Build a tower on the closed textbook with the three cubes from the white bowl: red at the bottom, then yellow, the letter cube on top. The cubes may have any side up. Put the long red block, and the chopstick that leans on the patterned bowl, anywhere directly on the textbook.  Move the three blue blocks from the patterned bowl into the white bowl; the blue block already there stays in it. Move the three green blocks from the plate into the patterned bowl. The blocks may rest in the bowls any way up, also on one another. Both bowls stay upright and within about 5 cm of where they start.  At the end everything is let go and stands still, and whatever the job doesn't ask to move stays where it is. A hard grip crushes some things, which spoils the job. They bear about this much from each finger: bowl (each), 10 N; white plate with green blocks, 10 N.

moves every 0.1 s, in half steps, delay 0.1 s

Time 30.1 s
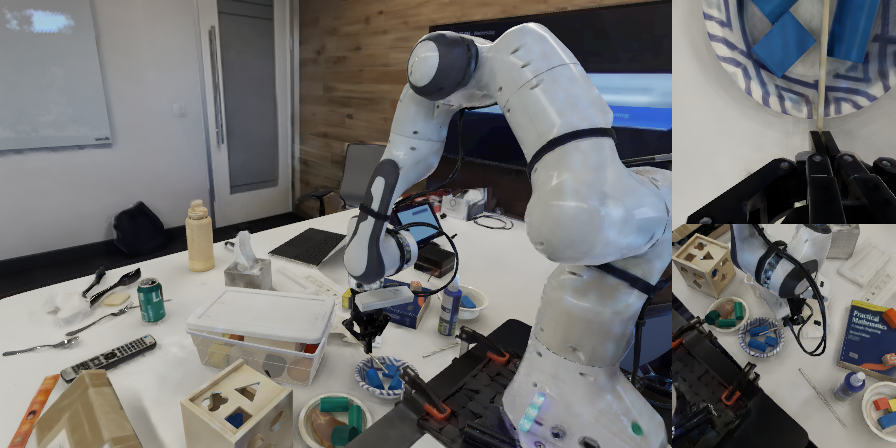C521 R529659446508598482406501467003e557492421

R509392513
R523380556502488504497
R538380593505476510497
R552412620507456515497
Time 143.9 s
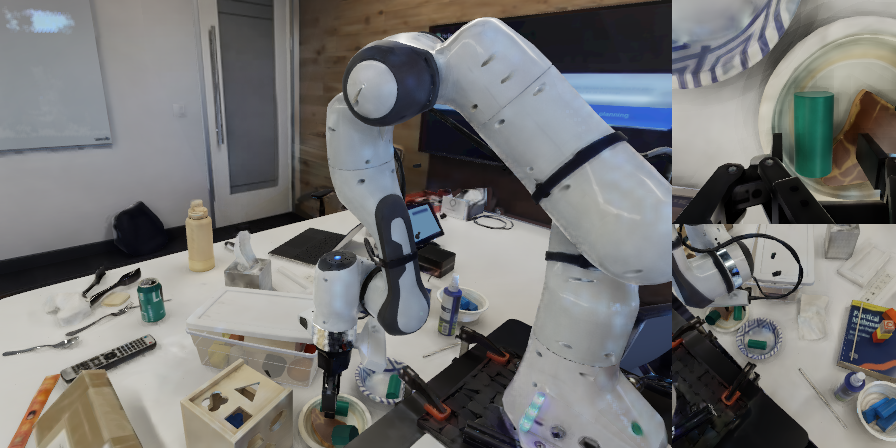C521 R504662405500600503486503401055e524496391

R498504500
R498504500
R498506500
R498506500
R498504500
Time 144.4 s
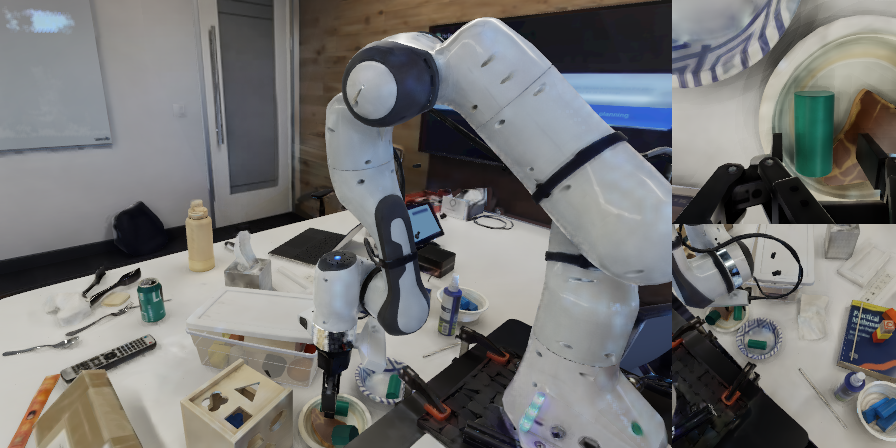C521 R504662405500600503486503401055e524496391

hold
hold
hold
hold
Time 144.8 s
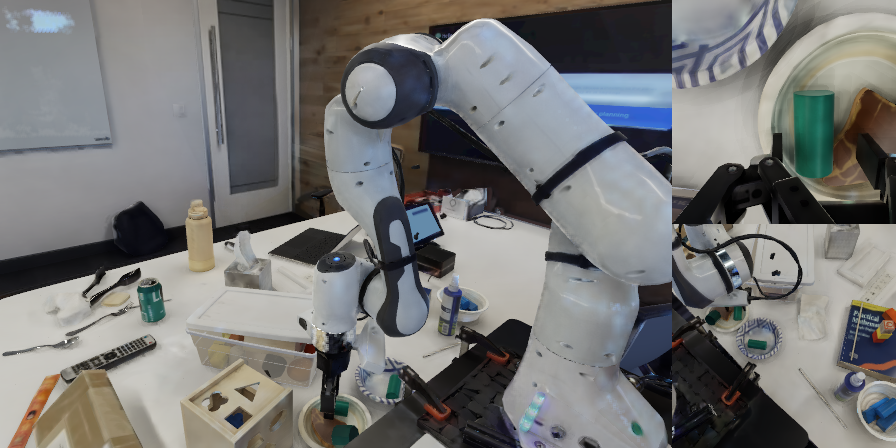C521 R504662405500600503485503401055e523497390

hold
R502500500500500500460
R502500500500500500460
R502500500500500500460
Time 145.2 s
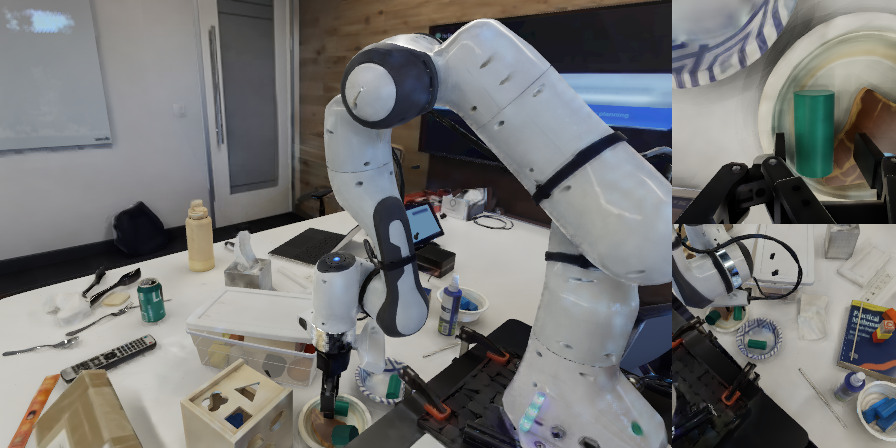C521 R504663405500600503485503401047e523497390

R502500500500500500460
R502500500500500500468
R502500500500500500471
R502500500500500500471
